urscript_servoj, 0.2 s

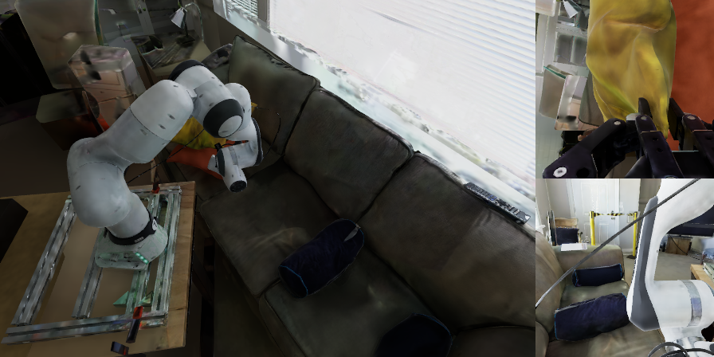R joints 24 57 19 -122 109 120 75, 221 516 445, -27 93 -25, 28 -17 -94, 20. Camera 363 -429 1353, 6 62 -78, 99 -10 0
servoj([0.4211, 0.9937, 0.3304, -2.1208, 1.9054, 2.0857, 1.3004])
rq_move(196)

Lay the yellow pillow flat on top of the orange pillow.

servoj([0.4240, 0.9897, 0.3303, -2.1259, 1.9092, 2.0983, 1.2983])
rq_move(255)
